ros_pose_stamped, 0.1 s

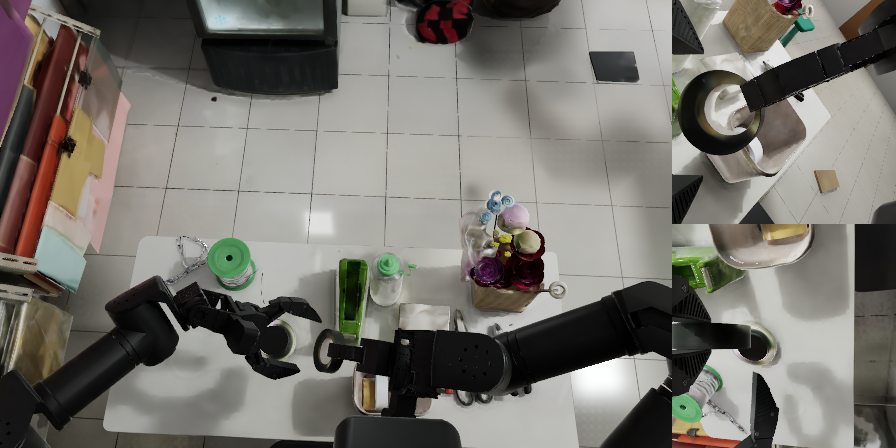R 274 66 234, 23 51 -83, 2 85 52, 24. L 291 120 203, -7 -82 -57, -81 38 -44, 101. Camera 70 51 1262, 41 3 -91, 3 -100 -2
right_pose: {position: {x: 0.2741, y: 0.0662, z: 0.2337}, orientation: {x: 0.041, y: 0.956, z: 0.269, w: 0.108}}
right_gripper: {position: 0.0239}
left_pose: {position: {x: 0.2911, y: 0.1202, z: 0.2035}, orientation: {x: 0.392, y: -0.796, z: 0.396, w: 0.238}}
left_gripper: {position: 0.1009}

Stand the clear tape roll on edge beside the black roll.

right_pose: {position: {x: 0.2646, y: 0.0297, z: 0.2287}, orientation: {x: -0.022, y: 0.959, z: 0.263, w: 0.100}}
right_gripper: {position: 0.0099}
left_pose: {position: {x: 0.3059, y: 0.1565, z: 0.1686}, orientation: {x: 0.410, y: -0.845, z: 0.295, w: 0.173}}
left_gripper: {position: 0.1077}
